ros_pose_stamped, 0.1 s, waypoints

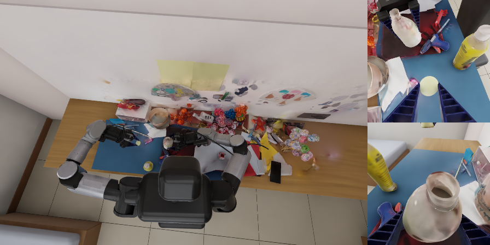R 315 92 105, -10 93 -36, 99 12 3, 74. L 293 287 197, -15 -66 -74, -96 27 -5, 31. Camera 66 -43 1244, 34 2 -94, 2 -100 -1
right_pose: {position: {x: 0.3147, y: 0.0919, z: 0.1048}, orientation: {x: -0.541, y: -0.621, z: -0.384, w: 0.417}}
right_gripper: {position: 0.0742}
left_pose: {position: {x: 0.2929, y: 0.2866, z: 0.1974}, orientation: {x: 0.555, y: -0.749, z: 0.237, w: 0.274}}
left_gripper: {position: 0.0309}

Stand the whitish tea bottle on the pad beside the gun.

right_pose: {position: {x: 0.2725, y: 0.1894, z: 0.1029}, orientation: {x: -0.500, y: -0.661, z: -0.352, w: 0.435}}
right_gripper: {position: 0.0674}
left_pose: {position: {x: 0.2876, y: 0.2899, z: 0.1752}, orientation: {x: 0.564, y: -0.768, z: 0.168, w: 0.253}}
left_gripper: {position: 0.0238}
